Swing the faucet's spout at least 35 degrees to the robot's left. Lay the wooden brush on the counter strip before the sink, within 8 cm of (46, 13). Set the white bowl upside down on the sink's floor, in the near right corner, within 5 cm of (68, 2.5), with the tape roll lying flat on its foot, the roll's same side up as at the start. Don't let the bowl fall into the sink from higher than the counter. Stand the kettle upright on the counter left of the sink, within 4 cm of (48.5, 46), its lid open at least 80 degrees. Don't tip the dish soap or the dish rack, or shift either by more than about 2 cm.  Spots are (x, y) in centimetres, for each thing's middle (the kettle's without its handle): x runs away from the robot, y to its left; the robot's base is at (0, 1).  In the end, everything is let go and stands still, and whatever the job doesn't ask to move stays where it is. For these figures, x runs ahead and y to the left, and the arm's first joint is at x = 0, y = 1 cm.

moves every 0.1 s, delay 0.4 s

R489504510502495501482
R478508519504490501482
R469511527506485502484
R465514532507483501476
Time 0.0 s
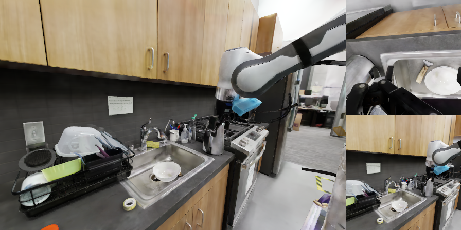C509 R556543395505595531421522443089e635454291

R463515534507482501483
R462514535506482501485
R462512537506482501479
R462511540507482501485
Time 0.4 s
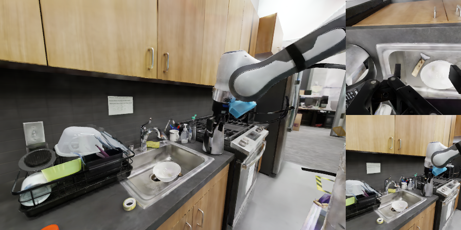C509 R552544399501594534424523439071e633453294

R463511541507482502487
R463512541507482502483
R463512541507482502487
R463512540507482501489
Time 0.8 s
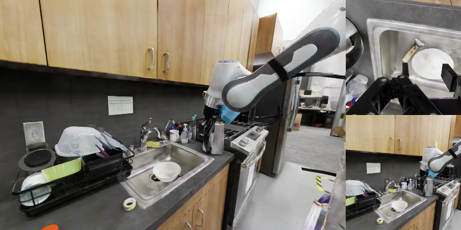C509 R540550407491591540437526427047e625450305

R462512541508482501489
R461512541508482502490
R461512541508482502490
R461512541508482502491
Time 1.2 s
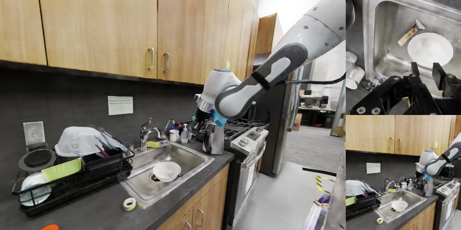C509 R529553417481588544450530419026e618448316

R461512541508482502492
R461512541508482502494
R459512540508482502493
R458512539509481501493
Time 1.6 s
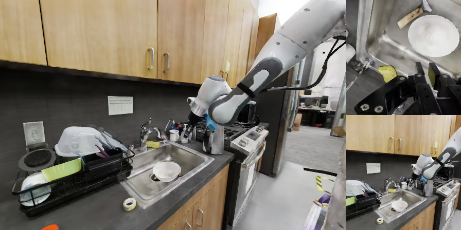C509 R518557426471584546464535414015e610450328

R457511536509482501494
R454509521509484498500
R452507507510487496500
R454503494510490494500
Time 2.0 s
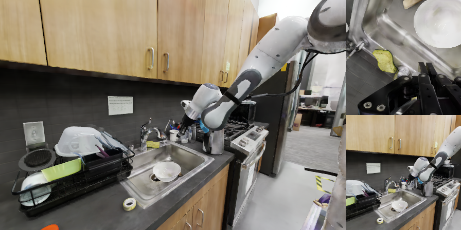C509 R509560434463581546476539411007e604453339

R457499485510493493499
R460496481509495492499
R463495480509496491499
R460495480509497490499
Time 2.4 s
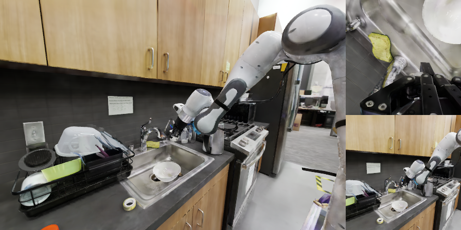C509 R496565439457578546494548412000e595458349

R457495480509497490499
R461496483508498491499
R459496485508497491499
R457496488508497490499
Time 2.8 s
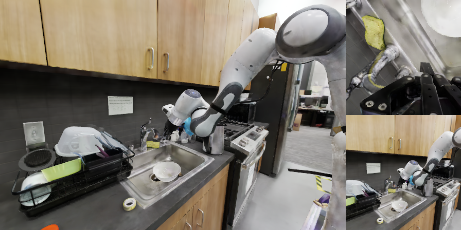C509 R485565431460577549504555417000e588460345

R456496489507497490499
R463497493506497492499
R466497495505497493499
R470497498504497494499
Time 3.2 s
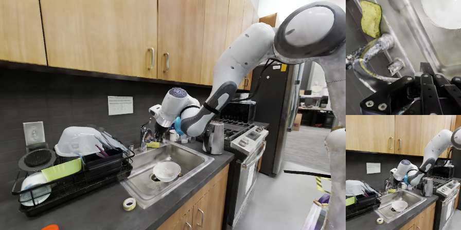C509 R475565424466578553513560421000e582461342

R472497498504498494499
R474497499503498495499
R476497499503499496499
R479497499502499496499
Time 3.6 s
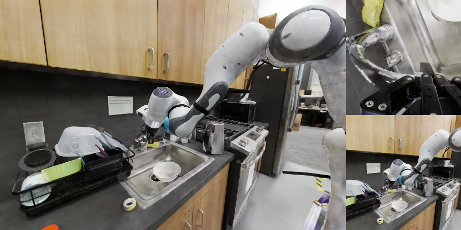C509 R466565421471577557520563425000e577464340

R481497500501499497499
R482497500501499497499
R483498499501499497499
R484498499501499497499
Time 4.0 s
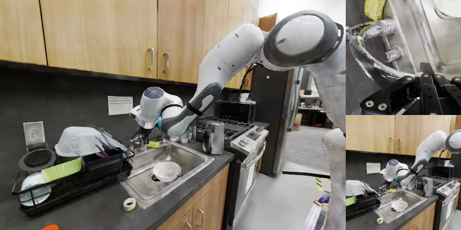C509 R460565419474577559524564427000e573466340

R487497499
R489497500
R492498500
R493498500
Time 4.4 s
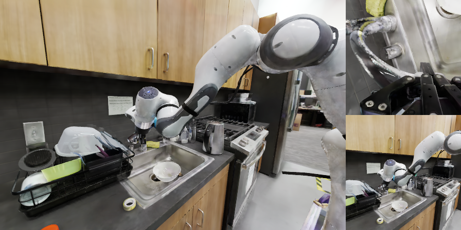C509 R457565419475576559527564428000e571468340

R494497500
R494497500
R495497500
R496497500
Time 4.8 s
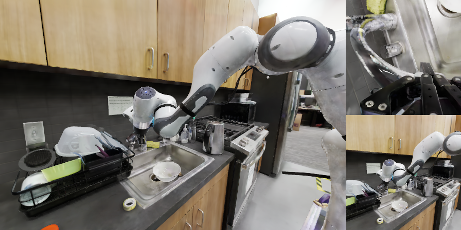C509 R456565419476576560528565429000e570469341

R497497500
R498497500
R499498500
hold
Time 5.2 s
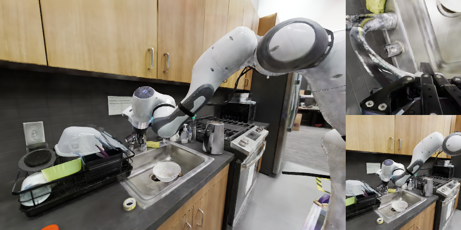C509 R455565419476577559528564429000e570470341

hold
hold
hold
hold
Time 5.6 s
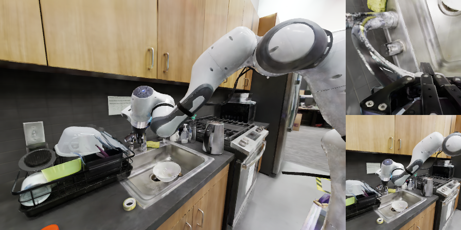C509 R454564419476577560528564429000e569470341

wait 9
R516503499500502500499
R531505498499503501499
R546507497498505501499
R541503497499504502499
R539505503497510504514
R537510510494516506507
R536516518492521507511
R535520523491524507500
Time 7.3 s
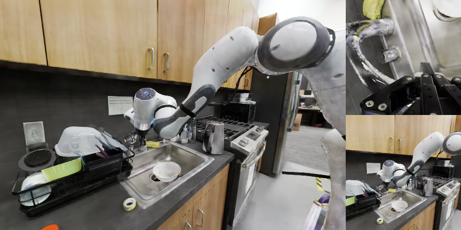C509 R459567419479578559527563427000e570469341

R532522525490526506511
R528524526490526506506
R525525527490527506510
R522525529491527506506
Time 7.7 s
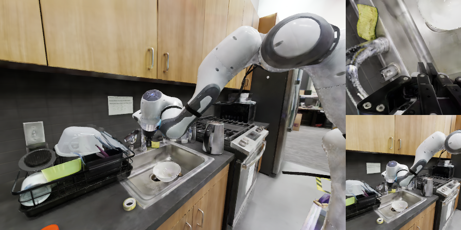C509 R467570422483580558515560422008e573467341

R520525530491527506509
R519525530491527506505
R518524530491527506509
R518524530491527506505
